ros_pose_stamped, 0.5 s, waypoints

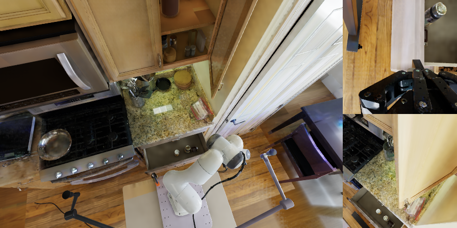R 207 -423 -141, 28 43 -86, 94 4 33, 0. Camera 4 59 1400, 42 -11 -90, -25 -97 0
pose: {position: {x: 0.2073, y: -0.4228, z: -0.1412}, orientation: {x: -0.641, y: -0.719, z: -0.264, w: 0.043}}
gripper: {position: 0.0000}

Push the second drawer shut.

pose: {position: {x: 0.2194, y: -0.4235, z: -0.1650}, orientation: {x: -0.636, y: -0.717, z: -0.285, w: 0.026}}
